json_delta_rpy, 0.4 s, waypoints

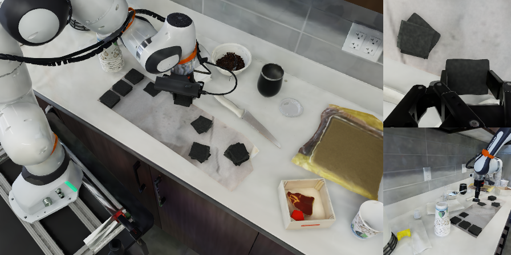R 471 -75 75, 2 0 -100, -52 86 -1, 54. Camera -50 -661 1043, 39 41 -82, 72 -69 0

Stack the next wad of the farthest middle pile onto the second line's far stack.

{"arm": {"position": {"x": -11.7, "y": 105.8, "z": -27.1}, "rotation": {"roll": -0.1, "pitch": 1.1, "yaw": -15.4}, "grip": 0.16}}
